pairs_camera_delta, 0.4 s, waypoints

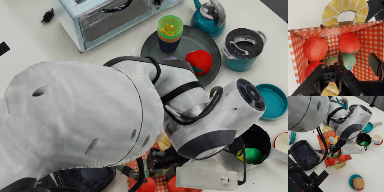R 42 187 855, -42 56 72, -90 -17 -39, 49. Camera 960, 0 -45 -89

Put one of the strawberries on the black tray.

position x=-30 y=+46 z=+55 rotation rx=+3.4 ry=+1.4 rz=-1.8 grip=+1
